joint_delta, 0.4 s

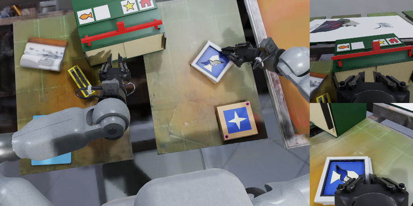R joints 48 8 -103 96 70 -17 -27, 534 -324 36, 51 49 -71, 69 -72 0, 13. L joints -15 -49 53 -126 -112 14 -85, 522 59 187, 84 -8 -54, -11 -99 -2, 22. Camera 112 5 1153, 24 -4 -97, -18 -98 0

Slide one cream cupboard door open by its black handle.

R500500500500500500500487 L508589564503520419519499
